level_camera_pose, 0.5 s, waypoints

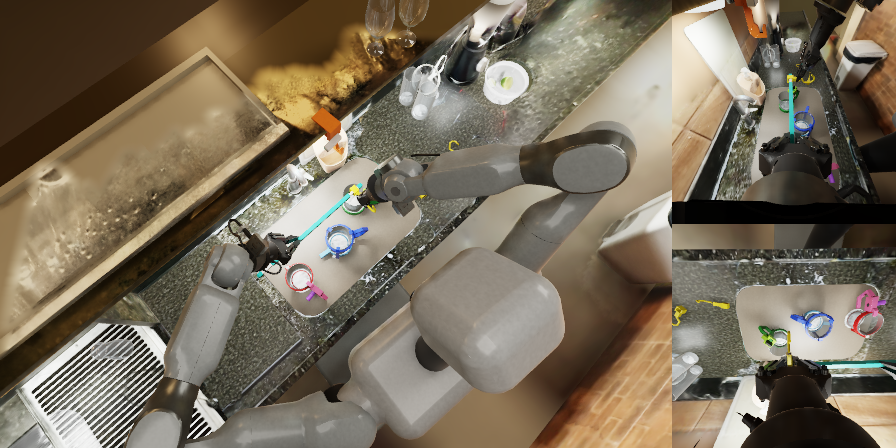R 73 1064 407, -24 94 25, -73 -1 -68, 12. L -107 1055 272, 47 77 44, 69 0 -73, 12. Camera 1272, 0 96 29, 100 0 0
R518766352476594525427499432012 L473764318547577544569500427012

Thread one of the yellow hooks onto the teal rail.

R516766349476594525427499432000 L473764318547577544569500427000
